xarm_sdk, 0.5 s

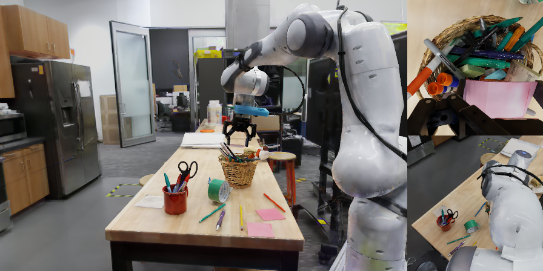R 539 -284 179, 6 12 -99, 63 76 13, 77. Camera -50 657 421, 63 -76 -18, -77 -64 -1
arm.set_servo_cartesian([538.6, -283.5, 179.2, 172.3, -1.6, 140.7])
arm.set_gripper_position(771)

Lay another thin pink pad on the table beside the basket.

arm.set_servo_cartesian([442.2, -227.7, 204.4, 170.3, 5.7, 172.1])
arm.set_gripper_position(366)
